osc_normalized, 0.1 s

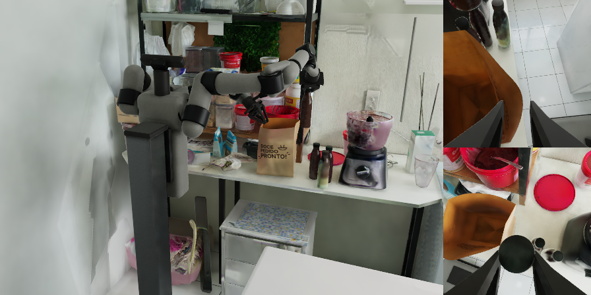R 515 -458 445, 62 24 -75, 33 -94 -2, 30. L 461 -281 297, -7 -73 -68, -100 10 0, 25. Base. Camera -1314 -801 838, 87 36 -34, 38 -92 0

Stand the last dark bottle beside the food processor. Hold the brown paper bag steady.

[-0.031, -0.053, -0.056, -0.004, -0.005, -0.056, 1.00, -0.012, 0.085, 0.005, -0.007, -0.011, 0.022, 0.42, 0.000, 0.000, 0.000]
